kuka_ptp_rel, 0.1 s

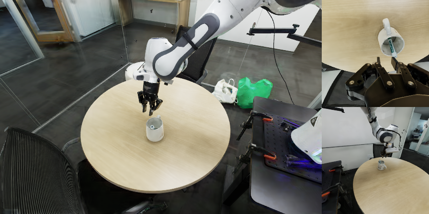R joints -21 52 26 -95 -3 145 -80, 691 77 176, 6 31 -95, -98 22 1, 38. Camera 404 554 741, 29 -66 -70, -92 -40 -1

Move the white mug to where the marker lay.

PTP_REL {A1 1.23, A2 -0.10, A3 -1.08, A4 0.34, A5 -0.53, A6 -0.04, A7 1.58}
GRIP(38.1)
